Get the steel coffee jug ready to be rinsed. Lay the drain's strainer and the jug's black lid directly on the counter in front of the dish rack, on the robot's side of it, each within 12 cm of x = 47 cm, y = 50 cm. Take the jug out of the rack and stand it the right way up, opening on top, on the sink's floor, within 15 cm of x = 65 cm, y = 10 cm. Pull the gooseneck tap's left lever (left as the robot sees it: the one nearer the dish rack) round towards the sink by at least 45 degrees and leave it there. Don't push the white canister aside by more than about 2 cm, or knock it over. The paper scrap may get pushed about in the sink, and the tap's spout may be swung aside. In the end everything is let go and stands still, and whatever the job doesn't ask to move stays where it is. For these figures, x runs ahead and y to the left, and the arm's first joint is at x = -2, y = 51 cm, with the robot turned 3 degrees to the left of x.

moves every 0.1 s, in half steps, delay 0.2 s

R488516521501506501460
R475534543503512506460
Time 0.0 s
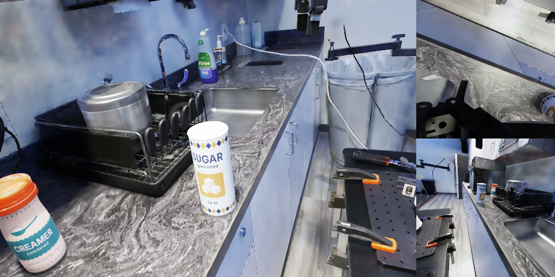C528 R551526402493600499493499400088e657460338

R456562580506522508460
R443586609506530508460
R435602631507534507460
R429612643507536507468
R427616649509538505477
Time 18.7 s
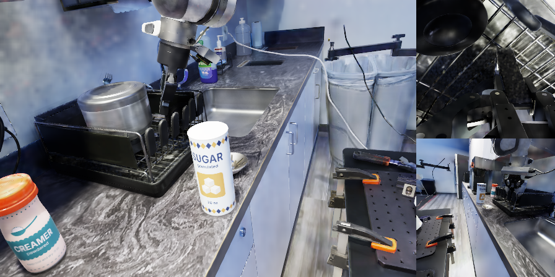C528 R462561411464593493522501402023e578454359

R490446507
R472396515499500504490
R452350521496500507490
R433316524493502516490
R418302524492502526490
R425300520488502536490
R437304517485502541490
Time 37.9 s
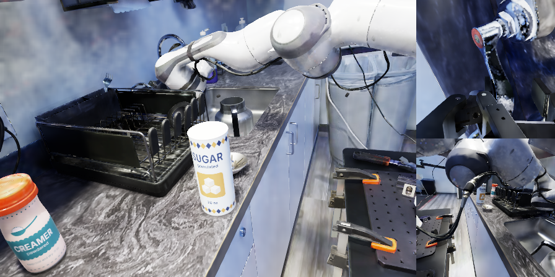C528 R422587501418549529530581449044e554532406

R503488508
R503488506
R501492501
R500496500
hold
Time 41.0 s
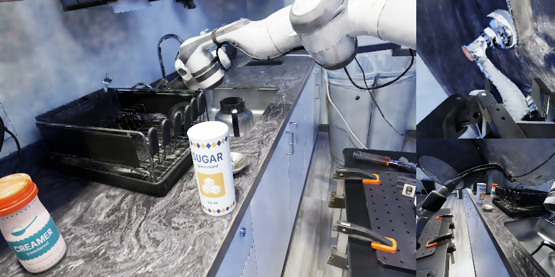C528 R432585501411545504536576446044e569526418

R534472494500504500500
R551466485496514499500
R566462477496522496500
R577460466493526493500
R584460459493528490500
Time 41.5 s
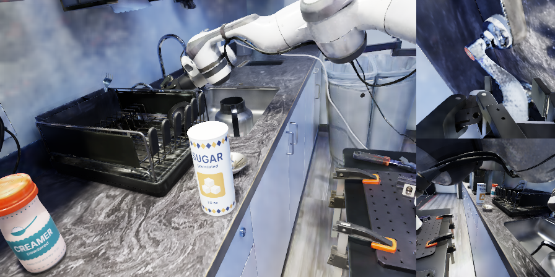C528 R438583501411545503536575444044e576521422

R580464457493526490500
R574470458494522492500
R552478466496516493500
R535486475499510496500
R520490485500506497500
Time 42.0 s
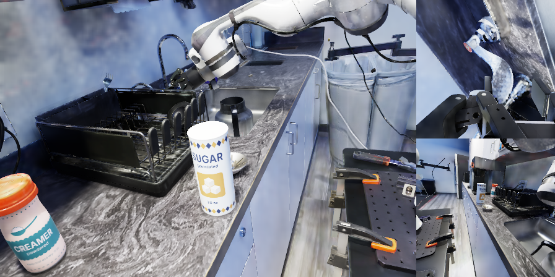C528 R451577497414549515529570435044e588507425

R510490493
R506488497
R504488501
R503488500
R501490501
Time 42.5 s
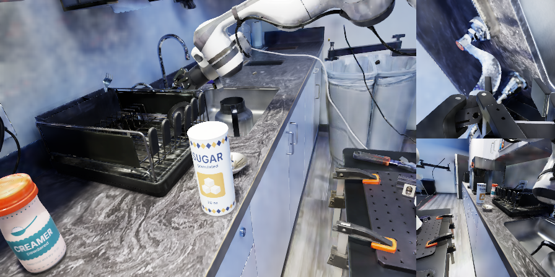C528 R453577495415551516529569434044e591503424

R501494501
hold
hold
hold
hold
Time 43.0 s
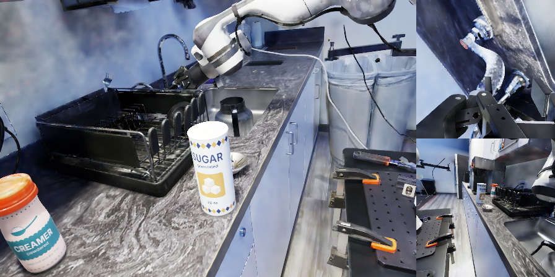C528 R454576495415551517528569434044e591502424

hold
R511484486500502489540
R526466470498506476540
R549438450496510455540
R565412429495516439533
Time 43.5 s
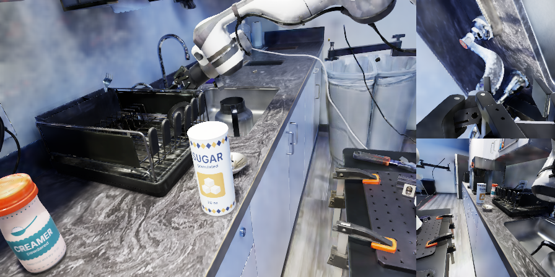C528 R454575494417552517530569434054e589496419

R576380412496524432524
R584354401499532432516
R588350385503540436508
R591364371503544442500
R571400351505544449500
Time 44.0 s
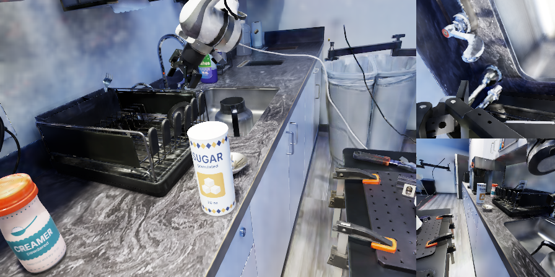C528 R462558479444579523548554431087e579469394

R548428341505542455500
R512464334504536465500
R487488338504530473500
R467506346505524477500
R457514354505522480500
